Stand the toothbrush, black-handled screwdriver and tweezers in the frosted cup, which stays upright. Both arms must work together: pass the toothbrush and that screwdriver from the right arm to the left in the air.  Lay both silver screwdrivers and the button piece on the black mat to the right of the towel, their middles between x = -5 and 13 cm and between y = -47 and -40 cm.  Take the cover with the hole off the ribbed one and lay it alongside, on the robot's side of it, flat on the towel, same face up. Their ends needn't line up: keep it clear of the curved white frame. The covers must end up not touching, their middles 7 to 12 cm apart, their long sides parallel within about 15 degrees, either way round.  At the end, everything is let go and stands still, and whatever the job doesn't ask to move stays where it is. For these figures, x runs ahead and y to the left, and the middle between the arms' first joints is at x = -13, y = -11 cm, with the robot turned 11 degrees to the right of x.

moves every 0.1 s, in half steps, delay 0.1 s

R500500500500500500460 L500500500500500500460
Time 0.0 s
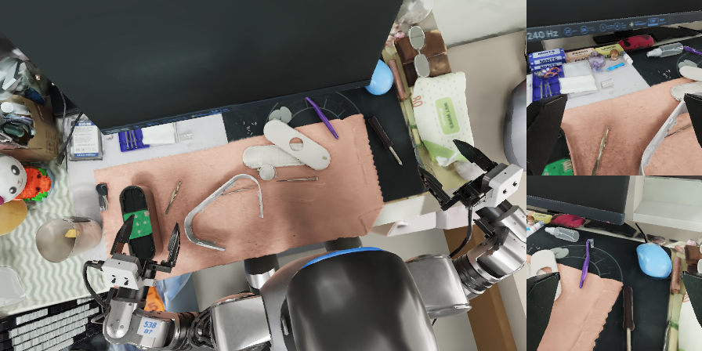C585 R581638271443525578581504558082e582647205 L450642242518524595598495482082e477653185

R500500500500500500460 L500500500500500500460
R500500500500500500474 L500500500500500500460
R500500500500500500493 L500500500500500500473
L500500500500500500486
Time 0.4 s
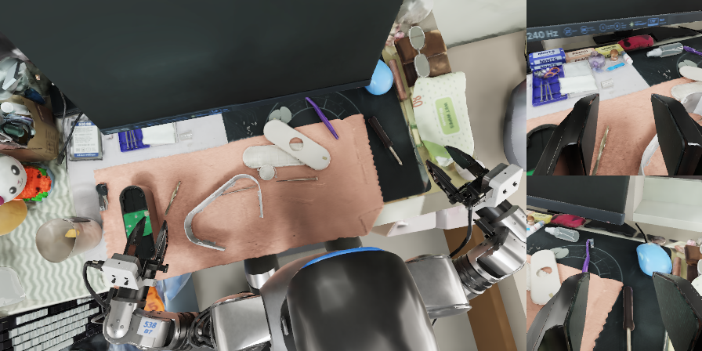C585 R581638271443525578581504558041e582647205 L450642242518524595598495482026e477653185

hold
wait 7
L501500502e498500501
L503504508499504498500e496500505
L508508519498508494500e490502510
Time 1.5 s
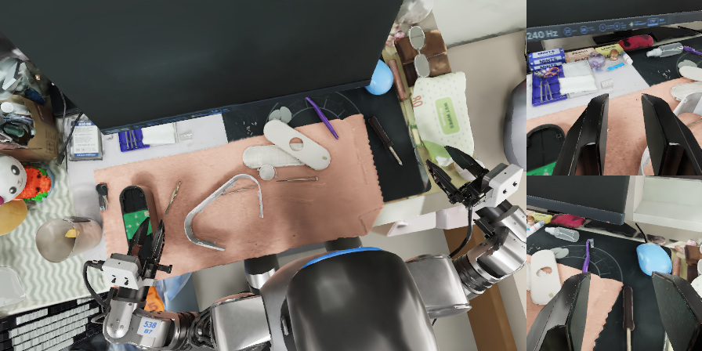C585 R581638271443525578581504558041e582647205 L450643242519524595598494482022e477653186

L512512528496512491500e484502516
L518516536495516489500e480500521
L523520545491520487500e477500526
L530524550488524486500e473498531
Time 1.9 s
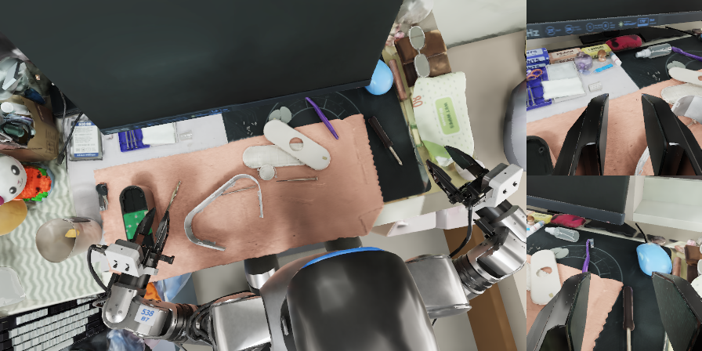C585 R581638271443525578581504558041e582647205 L453645248530525592595487473022e474653189

L535528554484526487500e469498536
L541532557479528488500e468496539
L546536556474530491500e468492542
L549542554469532494500e467490544
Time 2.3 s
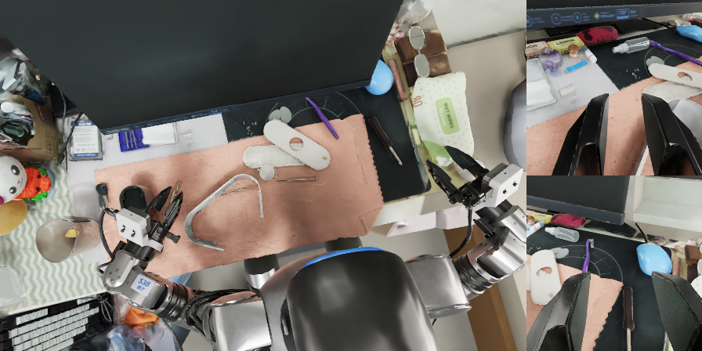C585 R581638271443525578581504558041e582647205 L459649257545530584589479460022e470653195

L550548548466530499500e469488546
L549552539462530504500e469484546
L544554533460528508500e471480546
L534556525457524515500e471478546
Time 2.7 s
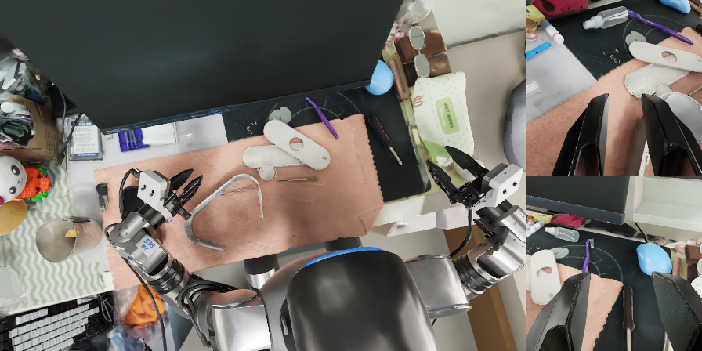C585 R581638271443525578581504558041e582647205 L468658266560548564580468449022e463650204

L526560516456520521500e473476545
L515560507456516528500e475472541
L500560500457512532500e477470540
L485556496457508537500e477468538
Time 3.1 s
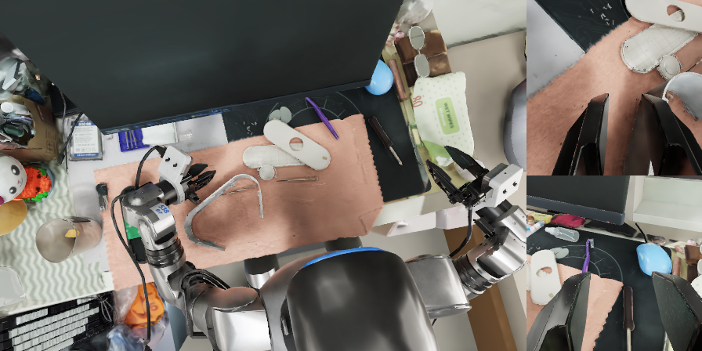C585 R581638271443525578581504558041e582647205 L472668268557571540578466448022e458645211

L470550492460504540500e481468535
L457544486463500542500e483468531
L447536483466498543500e484468526
L440528483470496545500e485468525
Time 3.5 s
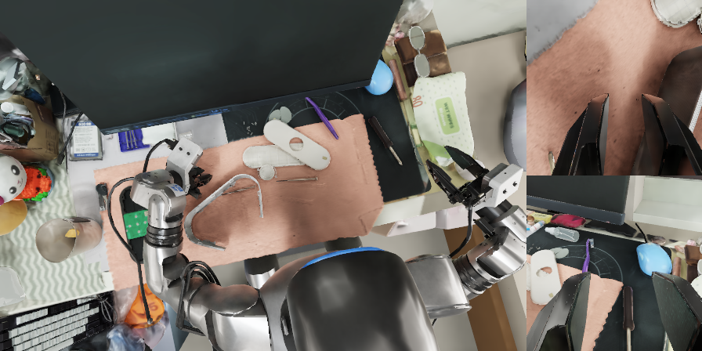C585 R581638271443525578581504558041e582647205 L466677265538591519584474453022e455640217

L435518484475494544500e488470521
L434512485480492541500e490474517
L435504487483492539500e490476514
L442498489487492533500e492478513
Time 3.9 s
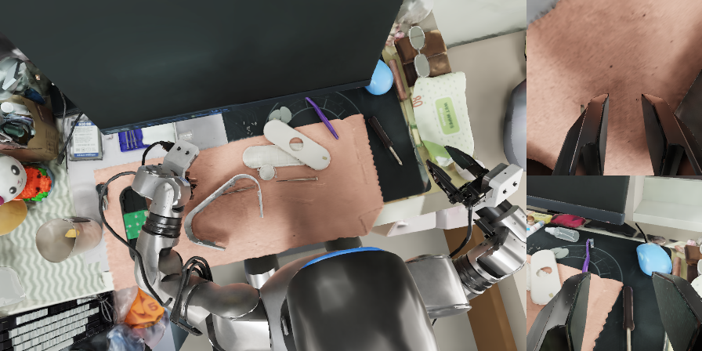C585 R581638271443525578581504558041e582647205 L455681260515599504590488458022e453635220

L449494494490492528500e492480510
L459492497495494521500e496484508
L471490503500494514500e496490505
L481488508504496509500e498494504
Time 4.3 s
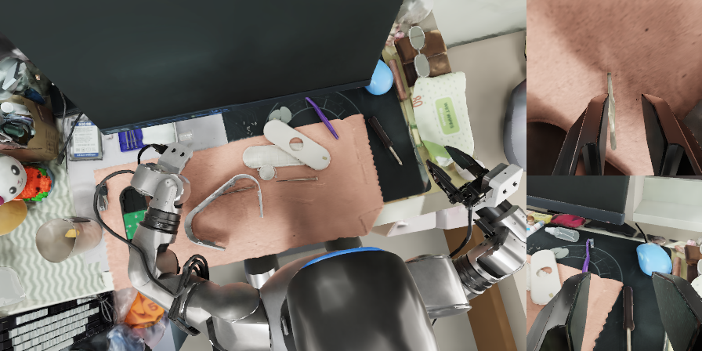C585 R581638271443525578581504558041e582647205 L450681258504600497592495460022e452633221

L487486514505498507500
L490486514506498505500
L489488512505498504500
L491488511507498503500
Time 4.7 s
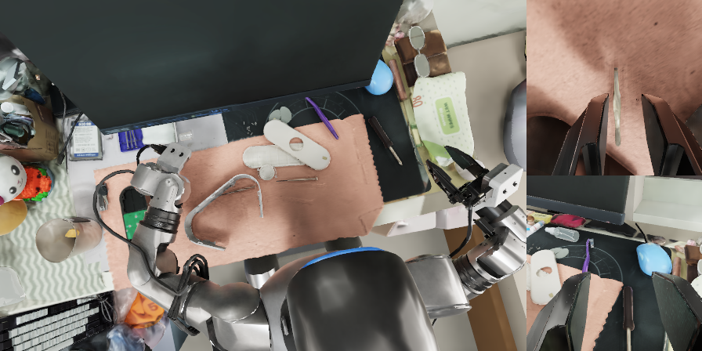C585 R581638271443525578581504558041e582647205 L449681258501600496592497461022e452632221

L494490512507498503500
L496492508
L499496506
hold
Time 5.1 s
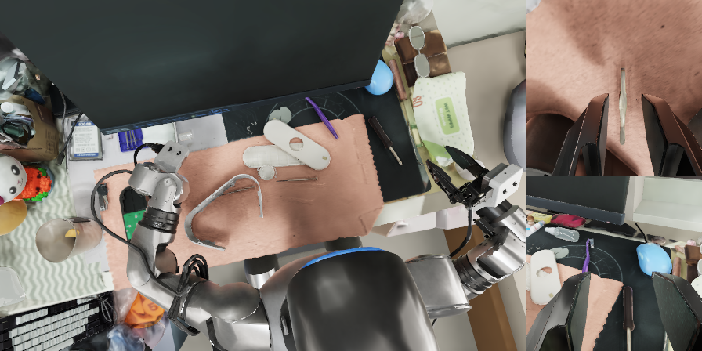C585 R581638271443525578581504558041e582647205 L448680259500600499592499462022e452632221

hold
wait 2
L499512498e503508498
L497532495499498498500e509522496
L497540492e512526492
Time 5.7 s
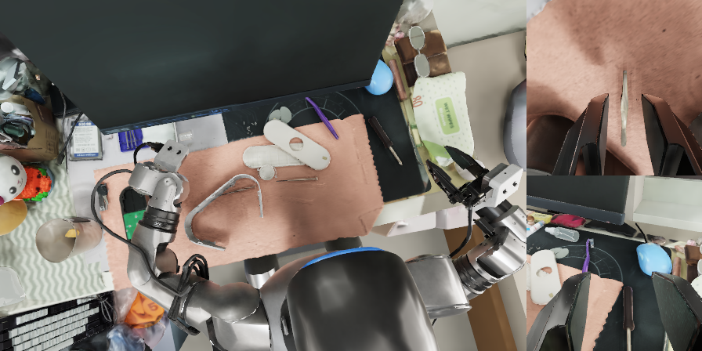C585 R581638271443525578581504558041e582647205 L448682259500600499593499462022e452633221

L498526494e507516495
L498508497
L501504497
L502504496
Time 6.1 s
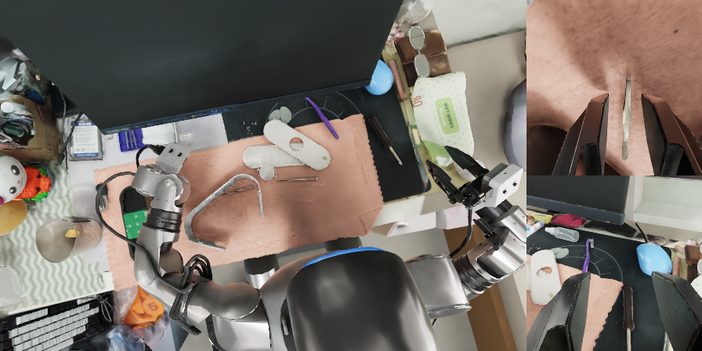C585 R581638271443525578581504558041e582647205 L447685259500600500593500463022e453635221

L502504496
L504504495
L502504496
hold
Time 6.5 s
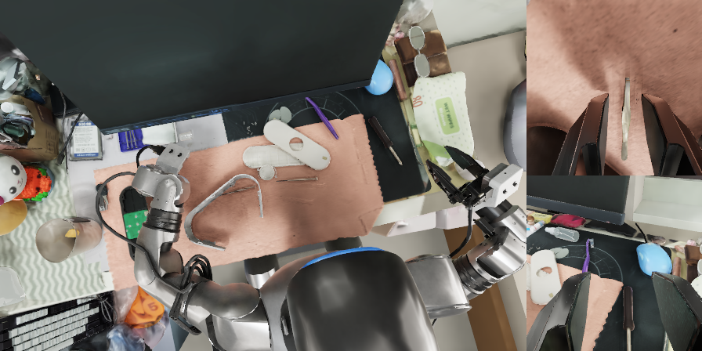C585 R581638271443525578581504558041e582647205 L447685258501600499593499463022e453636221

hold
L502504499
L501508497
L500510500
L500508500
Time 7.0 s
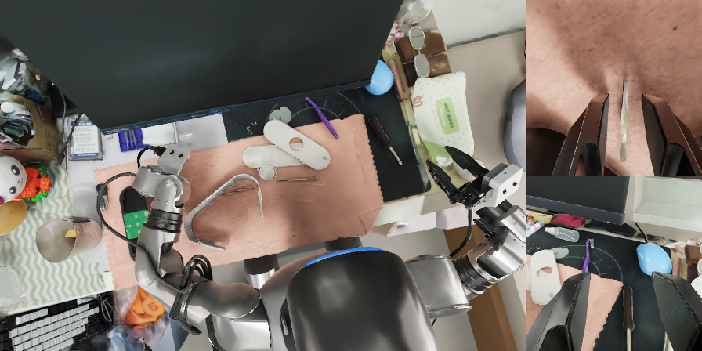C585 R581638271443525578581504558041e582647205 L447686258501600499593499463022e453636220

L500500500
L500500500
hold
hold
L502500499500498500478
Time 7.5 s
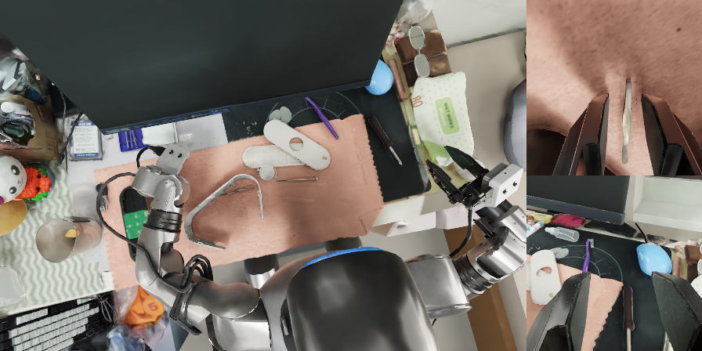C585 R581638271443525578581504558041e582647205 L447686258501600499593499463022e454636220

L503498498498498501478
L503498498498498501491
hold
hold
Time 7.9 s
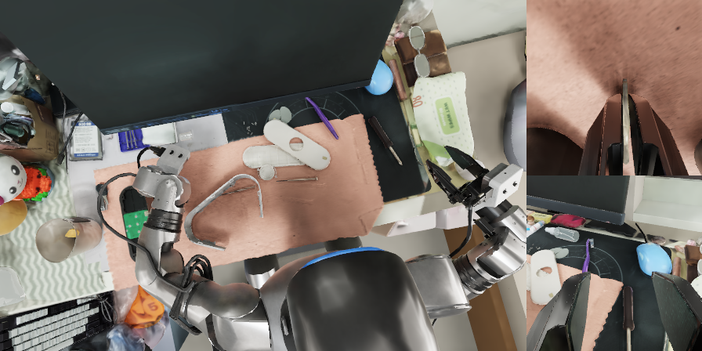C585 R581638271443525578581504558041e582647205 L447686258500600499593499464004e453636220

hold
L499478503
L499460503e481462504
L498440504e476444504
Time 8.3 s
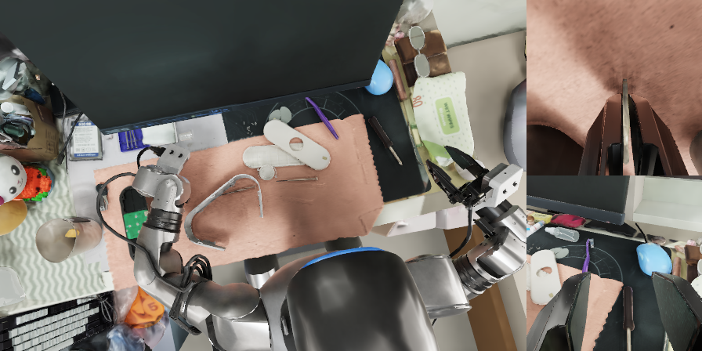C585 R581638271443525578581504558041e582647205 L447684258500600498593500464004e453634221

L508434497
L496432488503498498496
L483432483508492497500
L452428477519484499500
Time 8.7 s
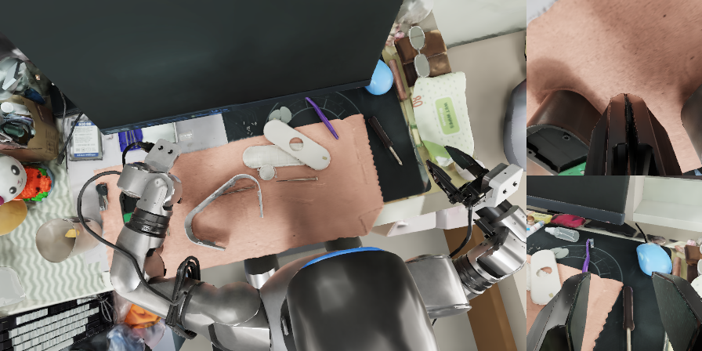C585 R581638271443525578581504558041e582647205 L444669257498600501594502465000e448624219

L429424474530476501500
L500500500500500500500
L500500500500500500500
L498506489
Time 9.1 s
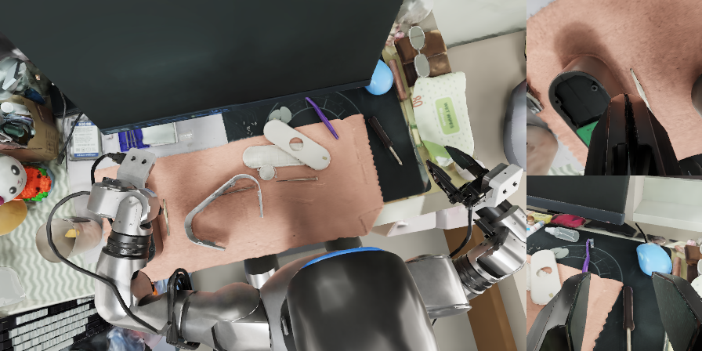C585 R581638271443525578581504558041e582647205 L440664254499600507596503471000e446620213

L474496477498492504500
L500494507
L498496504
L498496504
